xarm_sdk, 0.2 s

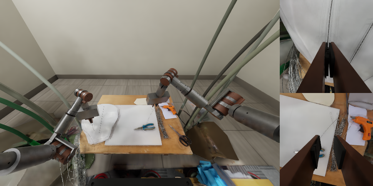R 682 -113 174, 33 8 -94, 22 -98 0, 22. L 621 388 55, -1 4 -100, 33 -94 -4, 2. Base. Camera 152 2 699, 79 0 -61, 0 -100 0
right.set_servo_cartesian([682.0, -113.4, 174.3, -179.7, -19.6, 12.5])
right.set_gripper_position(260)
left.set_servo_cartesian([620.8, 388.4, 54.9, -177.6, -0.1, 19.5])
left.set_gripper_position(23)
base.move(0.0, 0.0, 0.0)

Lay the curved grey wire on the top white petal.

right.set_servo_cartesian([682.0, -113.3, 174.5, -179.7, -19.5, 12.4])
right.set_gripper_position(240)
left.set_servo_cartesian([620.2, 390.2, 54.9, -177.3, 0.0, 19.5])
left.set_gripper_position(0)
